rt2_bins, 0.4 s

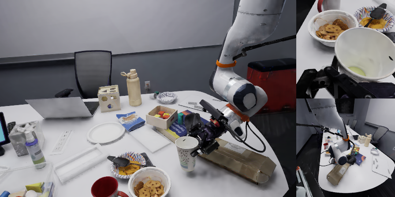R 444 156 121, 32 78 -53, 92 -39 -1, 81. Camera 14 595 618, 77 -49 -41, -57 -82 -8

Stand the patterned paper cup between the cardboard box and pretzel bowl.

0 128 128 115 128 128 128 21
